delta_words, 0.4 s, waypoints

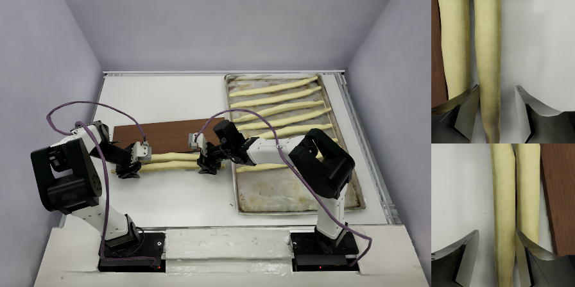R -52 821 378, -82 57 0, 1 2 100, 45. L -276 824 364, 61 79 6, 14 -4 -99, 46. Camera 859, 1 87 50, 100 -1 0

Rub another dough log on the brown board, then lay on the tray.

R down 9 near 6 tipaway 0 open 1 L down 10 tipaway 1 close 1
